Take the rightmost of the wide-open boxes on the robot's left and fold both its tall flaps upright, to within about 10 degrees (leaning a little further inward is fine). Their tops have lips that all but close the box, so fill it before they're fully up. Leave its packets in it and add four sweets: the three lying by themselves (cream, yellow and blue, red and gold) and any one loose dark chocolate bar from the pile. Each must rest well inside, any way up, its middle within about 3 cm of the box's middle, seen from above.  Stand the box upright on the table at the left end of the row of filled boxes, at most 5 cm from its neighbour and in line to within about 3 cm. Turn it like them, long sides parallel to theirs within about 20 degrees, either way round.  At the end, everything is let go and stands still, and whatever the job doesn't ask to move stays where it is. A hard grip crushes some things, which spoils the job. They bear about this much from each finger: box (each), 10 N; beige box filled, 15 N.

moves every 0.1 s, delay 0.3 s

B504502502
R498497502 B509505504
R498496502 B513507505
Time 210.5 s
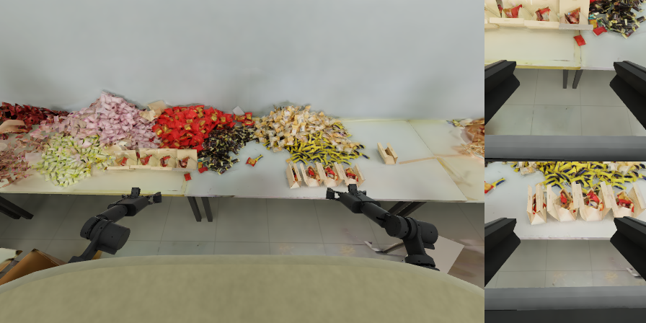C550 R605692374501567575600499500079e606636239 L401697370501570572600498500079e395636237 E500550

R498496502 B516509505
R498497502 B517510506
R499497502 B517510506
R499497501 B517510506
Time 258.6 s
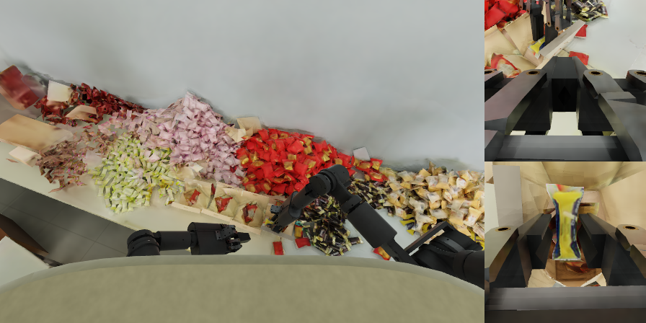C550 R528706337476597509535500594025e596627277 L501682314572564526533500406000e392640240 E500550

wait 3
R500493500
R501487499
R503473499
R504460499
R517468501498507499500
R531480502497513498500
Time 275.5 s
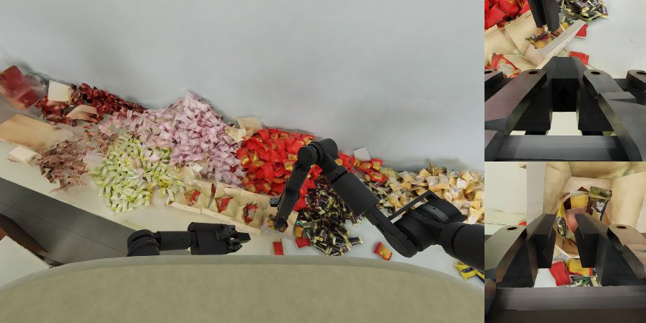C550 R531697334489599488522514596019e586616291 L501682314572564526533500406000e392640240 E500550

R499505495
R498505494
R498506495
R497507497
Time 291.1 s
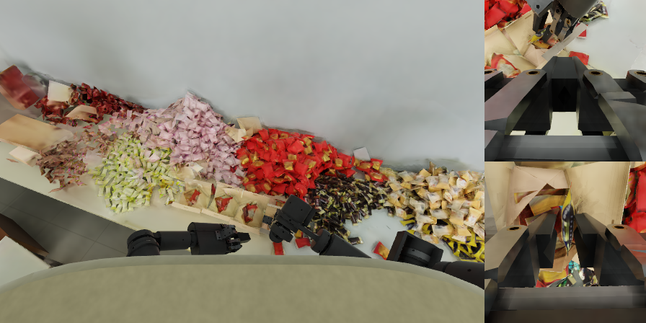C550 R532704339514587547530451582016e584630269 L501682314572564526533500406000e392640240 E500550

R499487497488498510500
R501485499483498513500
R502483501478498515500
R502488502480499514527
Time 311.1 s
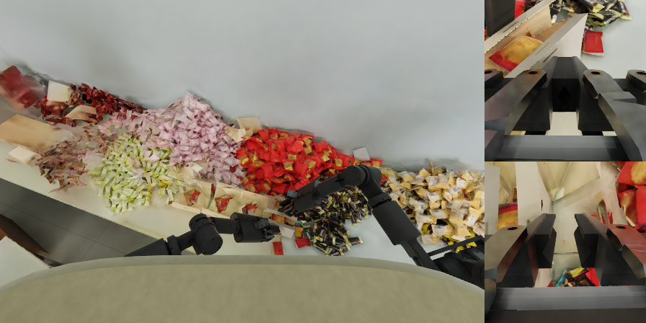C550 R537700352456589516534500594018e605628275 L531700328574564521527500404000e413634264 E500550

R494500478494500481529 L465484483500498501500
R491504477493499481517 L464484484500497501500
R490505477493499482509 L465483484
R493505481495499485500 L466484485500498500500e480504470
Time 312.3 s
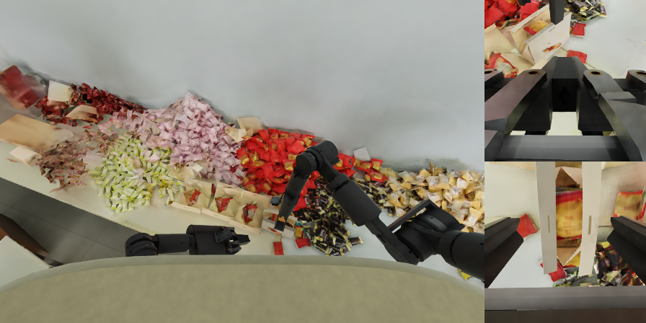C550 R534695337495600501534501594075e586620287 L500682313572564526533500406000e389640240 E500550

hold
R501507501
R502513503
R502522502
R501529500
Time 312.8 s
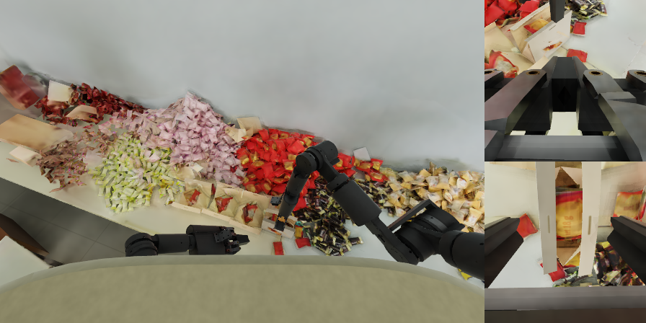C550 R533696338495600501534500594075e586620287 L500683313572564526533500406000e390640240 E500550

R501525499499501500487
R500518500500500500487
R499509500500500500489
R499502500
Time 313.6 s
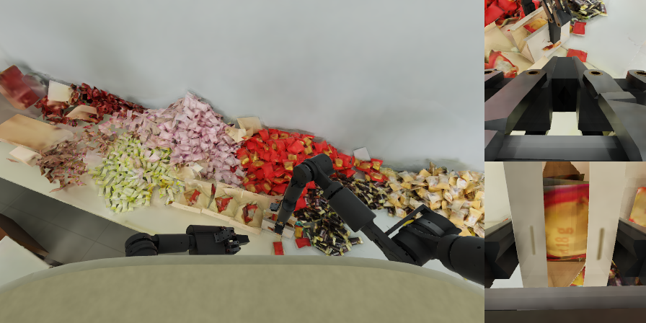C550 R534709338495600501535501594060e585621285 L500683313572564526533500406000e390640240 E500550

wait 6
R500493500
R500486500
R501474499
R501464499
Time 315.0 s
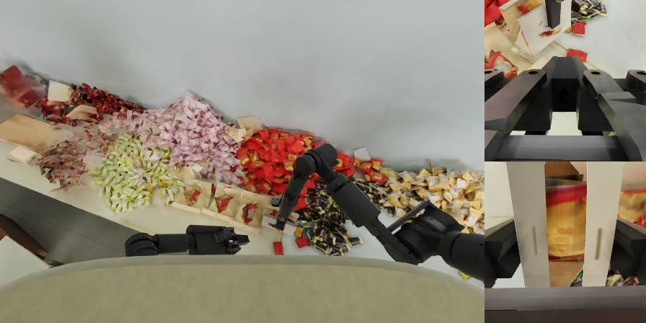C550 R535696338495600501535501594059e587620286 L500683313572564526533500406000e390640240 E500550

R551497472500512500500
R554501471500512500500
R552503472499515499500
R549503473499519499500
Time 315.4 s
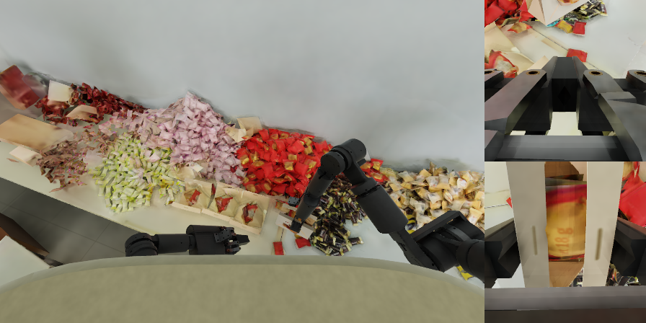C550 R549687330495600502547500588059e599624281 L500683313572564526533500406000e390640240 E500550

R547503474500520499500
R546503474499520500500
R546502474499520500500
R545503474500520499500
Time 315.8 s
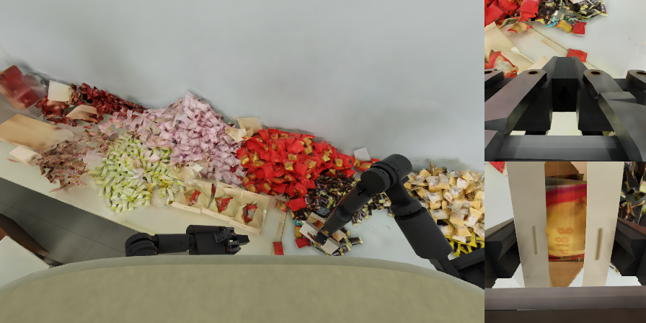C550 R570688319496600503568500574059e617627269 L500683313572564526533500406000e390640240 E500550

R545503474500520499500e612407513
R551499475500520500500e591396510
R553501472499519499500
R549500477500519499500
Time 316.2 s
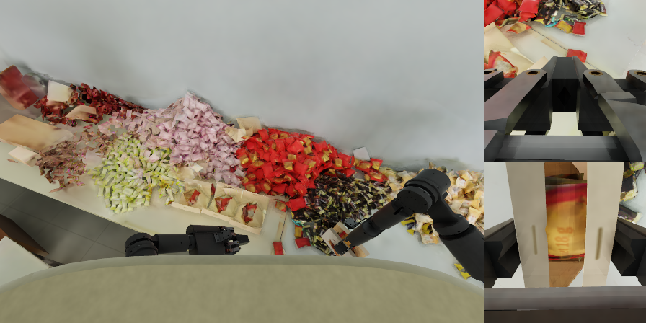C550 R588689309497600505588500548059e640618260 L500683313572564526533500406000e390640240 E500550

R549501477500520499500
R548501477500521500500
R546501476500521500500
R547502476500520499500
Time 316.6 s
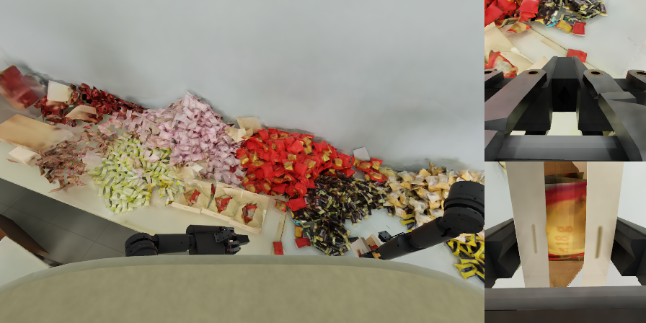C550 R609689298499600505598500520059e666582258 L500683313572564526533500406000e390640240 E500550

R543506476500518499500
R542508476500517499500
R539510477500509500500
R539513476
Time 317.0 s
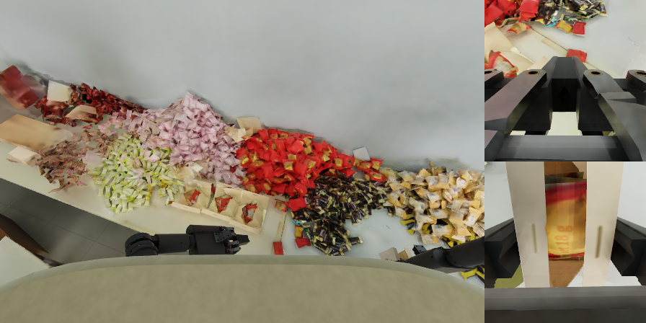C550 R628690288500600506599500490058e673565247 L500683313572564526533500406000e390640240 E500550

R536515477
R534516477
R525512484
R516508489
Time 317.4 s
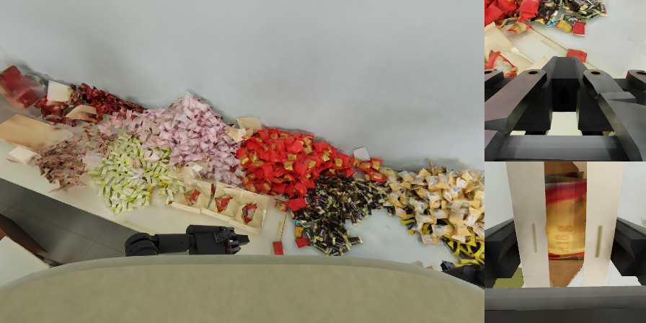C550 R644695278501600505598500479058e674555240 L500683313572564526533500406000e390640240 E500550

R507504495
R501501499
hold
hold
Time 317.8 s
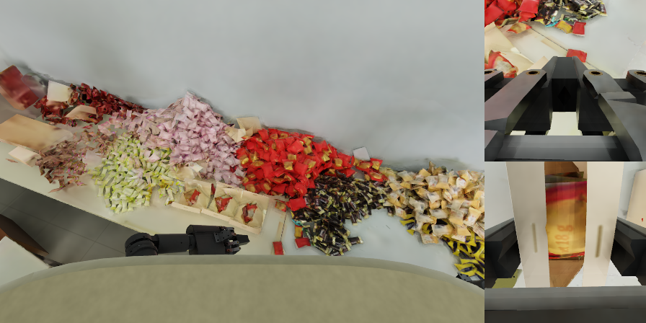C550 R654700272501600505598500478058e674552239 L500683313572564526533500406000e390640240 E500550

R505503498
R509507497
R514511496
R517514494
R514513495
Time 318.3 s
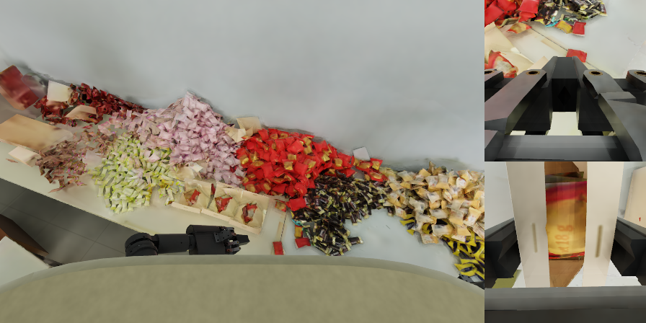C550 R655700272502600505598500478058e674552239 L500683313572564526533500406000e390640240 E500550

R510512496
R506509498
R501507499
R500504500500500500510
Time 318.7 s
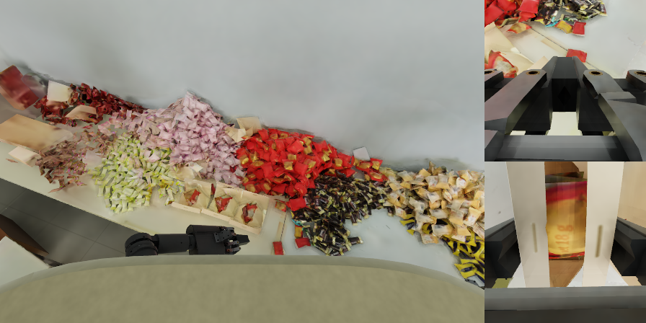C550 R662706270502600505598499478058e674554240 L500683313572564526533500406000e390640240 E500550

R500501500500500500510
R500500500500500500509
hold
hold
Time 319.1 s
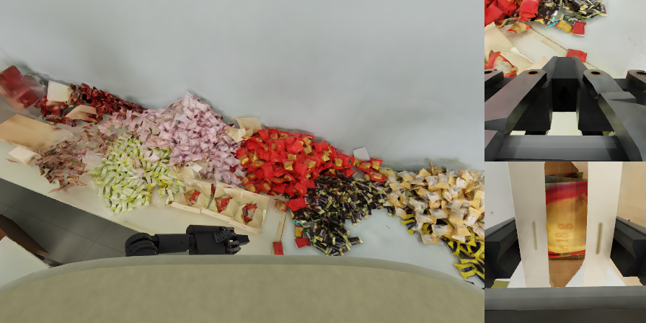C550 R662708269501600505598500478062e674556240 L500683313572564526533500406000e390640240 E500550

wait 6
R500495500
R499489500
R500476500
R501466500
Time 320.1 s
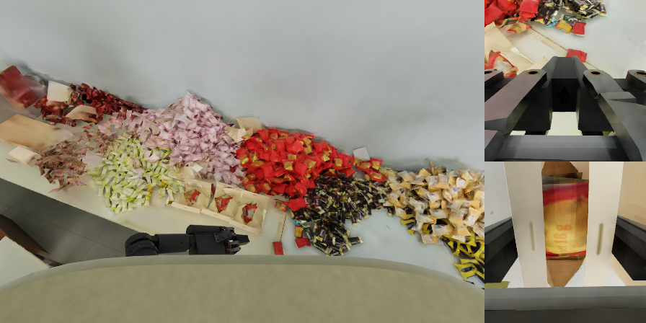C550 R662708269501600505598500478067e674555240 L500683313572564526533500406000e390640240 E500550

R503460501
R501458501
R501457501500500500509
R501458500500500500509
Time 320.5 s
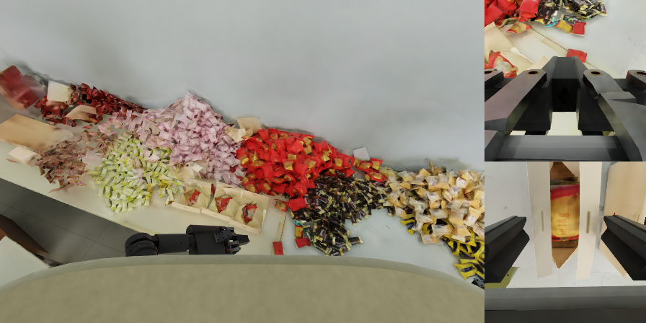C550 R662697269501600505598500478067e673546237 L500683313572564526533500406000e390640240 E500550

R502470500500501500508
R502482500
R501492500
R500498500
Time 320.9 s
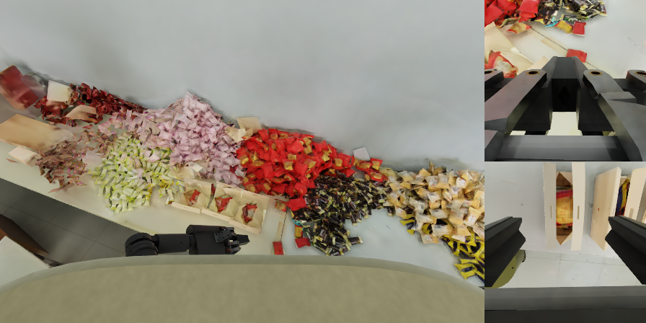C550 R662679269501600504598500478074e670532231 L500683313572564526533500406000e390640240 E500550

hold
hold
hold
hold
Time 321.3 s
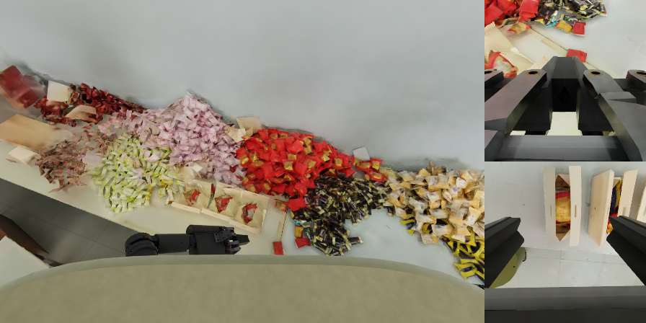C550 R663676269501600505598500478075e669529229 L500683313572564526533500406000e390640240 E500550

hold
hold
hold
hold
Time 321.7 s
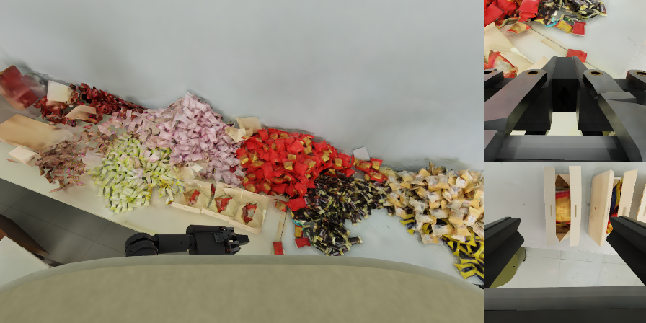C550 R663676269501600505598500478075e669529229 L500683313572564526533500406000e390640240 E500550

hold
hold
hold
hold
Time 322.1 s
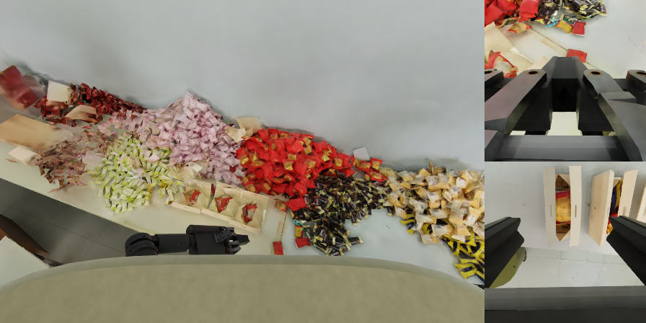C550 R663676269501600505598500478075e669529229 L500683313572564526533500406000e390640240 E500550

done
